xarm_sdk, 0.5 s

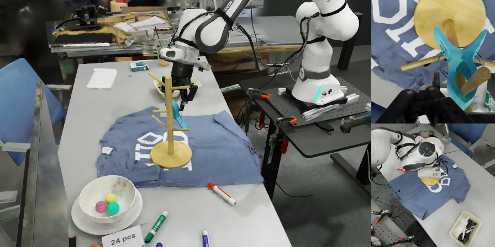R 638 73 218, 31 25 -92, -62 78 1, 59. Camera 918 1086 892, -25 -78 -58, -95 30 0
arm.set_servo_cartesian([638.2, 72.6, 217.7, 179.6, 23.4, -141.7])
arm.set_gripper_position(564)

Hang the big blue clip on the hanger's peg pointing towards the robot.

arm.set_servo_cartesian([640.6, 72.1, 218.8, 179.8, 23.8, -142.2])
arm.set_gripper_position(131)
